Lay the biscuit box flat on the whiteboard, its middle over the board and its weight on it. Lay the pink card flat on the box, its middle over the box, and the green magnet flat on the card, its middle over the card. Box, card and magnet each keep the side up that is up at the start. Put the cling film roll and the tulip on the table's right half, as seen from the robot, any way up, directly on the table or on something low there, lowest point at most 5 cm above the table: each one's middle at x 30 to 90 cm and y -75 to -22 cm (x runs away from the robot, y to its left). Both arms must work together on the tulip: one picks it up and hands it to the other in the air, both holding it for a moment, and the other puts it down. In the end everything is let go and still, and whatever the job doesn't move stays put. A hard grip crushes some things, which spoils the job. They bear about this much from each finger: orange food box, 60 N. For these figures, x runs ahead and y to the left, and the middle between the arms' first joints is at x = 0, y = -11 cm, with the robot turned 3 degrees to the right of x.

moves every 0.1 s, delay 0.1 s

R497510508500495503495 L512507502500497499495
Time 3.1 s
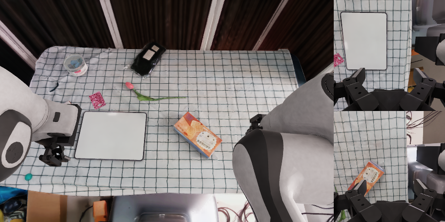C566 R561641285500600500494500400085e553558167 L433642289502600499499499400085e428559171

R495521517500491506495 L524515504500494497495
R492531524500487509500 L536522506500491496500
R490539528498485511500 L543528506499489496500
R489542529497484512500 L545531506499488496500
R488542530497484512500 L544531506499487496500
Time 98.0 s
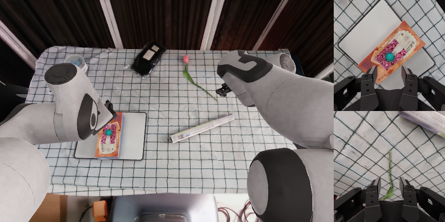C566 R561691365470591530429500429035e556569255 L441677316498600501431500427044e447552215

L501498496498502498500
L501497497498502499500
L501497499
L501497500
L501498501
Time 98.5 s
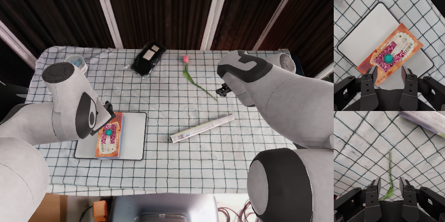C566 R561691365470591530429500429035e556569255 L441677315500600499430500428044e447552215

hold
hold
hold
hold
hold
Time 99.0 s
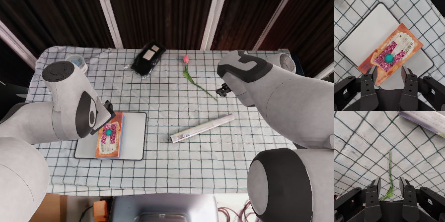C566 R561691365470591530429500429035e556569255 L441676315500600499430499429044e447552215

hold
hold
hold
hold
hold
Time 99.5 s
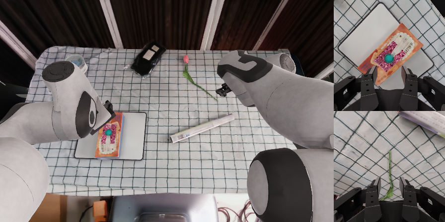C566 R561691365470591530429500429035e556569255 L441676315500600499430499429044e447552215

hold
hold
hold
hold
hold
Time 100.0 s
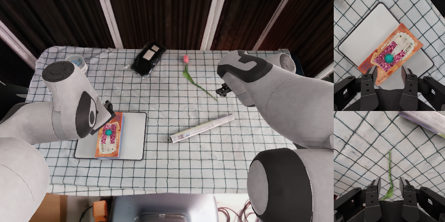C566 R561691365470591530429500429035e556569255 L441676315500600499430499429044e447552215

done
